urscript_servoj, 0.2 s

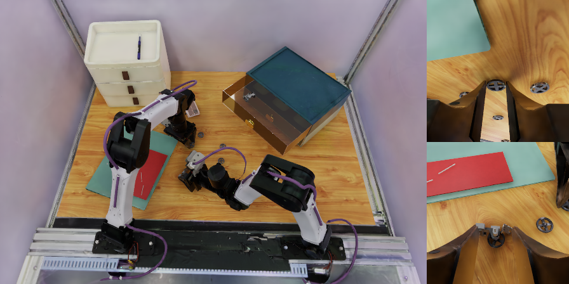R joints 61 119 44 62 1 1, 244 127 34, 49 84 -23, 87 -50 0, 44. L joints -21 129 100 -61 0 -81, 384 121 13, 1 0 -100, 86 -51 1, 24. Camera -164 1 957, 51 2 -86, 3 -100 -1
servoj([1.0619, 2.0822, 0.7597, 1.0863, 0.0172, 0.0096]) # right
rq_move(123) # right
servoj([-0.3653, 2.2457, 1.7411, -1.0570, -0.0043, -1.4061]) # left
rq_move(183) # left

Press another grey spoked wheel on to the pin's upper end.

rq_move(142) # right
servoj([-0.3654, 2.2348, 1.7723, -1.0981, -0.0044, -1.4060]) # left
rq_move(202) # left
